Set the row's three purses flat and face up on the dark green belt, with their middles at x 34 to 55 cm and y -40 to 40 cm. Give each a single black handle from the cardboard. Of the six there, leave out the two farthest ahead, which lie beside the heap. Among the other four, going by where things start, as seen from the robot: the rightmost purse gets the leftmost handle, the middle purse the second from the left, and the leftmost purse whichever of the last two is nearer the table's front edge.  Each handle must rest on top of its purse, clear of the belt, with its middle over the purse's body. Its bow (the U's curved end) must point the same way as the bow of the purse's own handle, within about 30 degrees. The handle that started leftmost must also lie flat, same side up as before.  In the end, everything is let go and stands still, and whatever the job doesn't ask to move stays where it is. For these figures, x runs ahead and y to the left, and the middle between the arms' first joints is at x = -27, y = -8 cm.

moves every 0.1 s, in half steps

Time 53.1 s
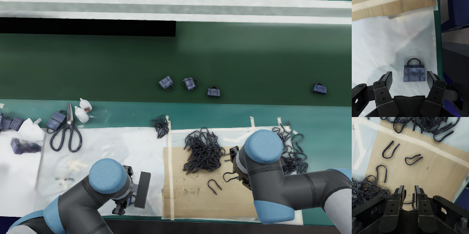C567 R549732299500600501540501408018 L464740283500600500486500401060

L488510484
L496504493
hold
hold
hold
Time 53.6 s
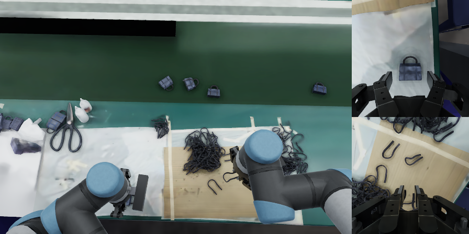C567 R549732299500600501540501408018 L462741282500600500487500401060

R498498506500498500490
R495494519500492500490
R487488542500482500490
R478480569500470500490
R466472597500456500490
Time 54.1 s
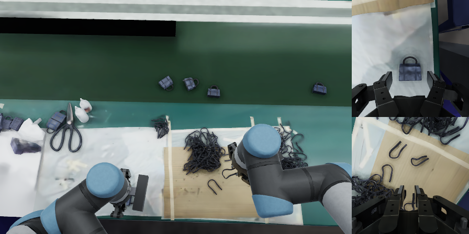C567 R548731303500600501546501411018 L463741282500600500487501401060

R454466624500444500490
R442464648500432500490
R430464670500422500490
R418468685500414500490
R406474698500408500490
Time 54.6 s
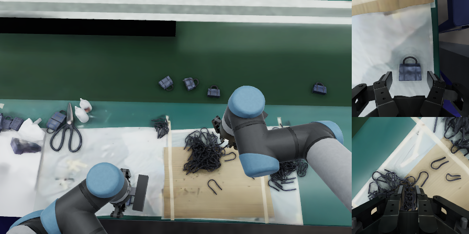C567 R540726326500600500574501433018 L463741282500600500487501401060

R396482704500402500490
R387492708500398500490
R377502705500394500490
R370512699500392500490
R367524688500392500490
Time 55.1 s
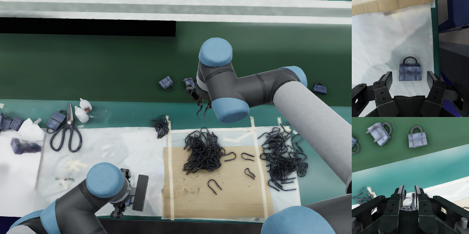C567 R523725357499600500598501480018 L463741282500600500487501401060

R366534676500394500490
R367542659500398500490
R371548644500404500490
R378552625500410500490
R387552606500418500490
